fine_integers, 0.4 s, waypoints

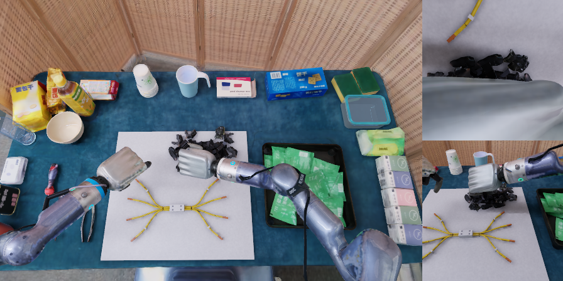R 460 24 72, 25 2 -97, -8 100 0, 12, tips -21 94 111, -38 110 135, -48 81 99, -53 75 77, -67 75 62. L 389 195 129, 0 0 -100, 72 -69 0, 43, tips 0 86 126, 16 124 148, 21 86 90, 34 80 75, 51 84 68. Camera 222 -29 840, 37 1 -93, 1 -100 0
45965,2400,7191,-1105,28888,204,1184,-2098,9357,11105,-3771,11050,13507,-4800,8077,9868,-5320,7532,7728,-6723,7525,6209,38876,19450,12873,-28879,-12328,22,4339,-22,8598,12568,1561,12390,14781,2098,8568,8999,3400,7956,7517,5092,8365,6840

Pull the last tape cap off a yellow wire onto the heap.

48871,3638,5168,-240,28750,125,464,-2100,9355,11110,-3779,11121,13537,-4800,8077,9867,-5320,7532,7728,-6723,7525,6209,38885,19439,12883,-28894,-12306,28,5048,-30,8634,12522,1564,12328,14768,2098,8568,8999,3400,7956,7516,5092,8365,6840
